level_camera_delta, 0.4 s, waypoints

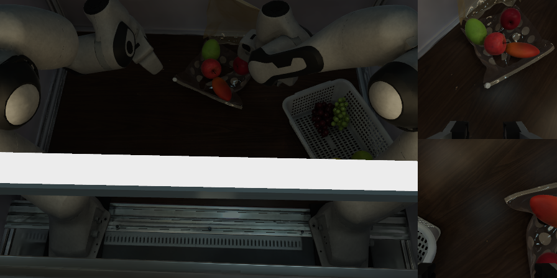R 202 963 714, 7 100 0, -79 5 61, 77. L -168 914 748, 31 93 21, 57 0 -82, 27. Camera 1150, 2 89 45, 100 -2 0

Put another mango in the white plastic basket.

R357511611524473504501 L500500500500500500501
